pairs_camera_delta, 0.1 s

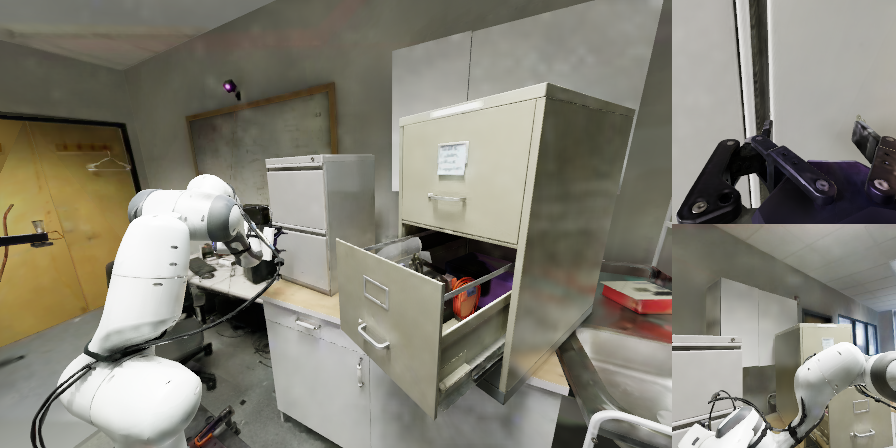R -241 87 1185, 63 4 77, -12 99 5, 80. Camera 638, -5 -97 -24

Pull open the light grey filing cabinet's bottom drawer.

position x=+21 y=-5 z=+38 rotation rx=-1.1 ry=-0.1 rz=-0.6
